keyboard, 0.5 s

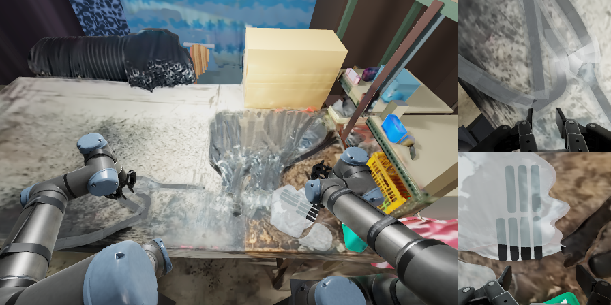R 430 837 447, 1 100 2, 60 -2 80, 88. L -411 778 435, 0 100 0, 56 0 83, 36. Camera 926, 1 76 65, 100 -2 0

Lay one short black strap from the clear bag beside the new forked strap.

R> r1 w1 L> x1
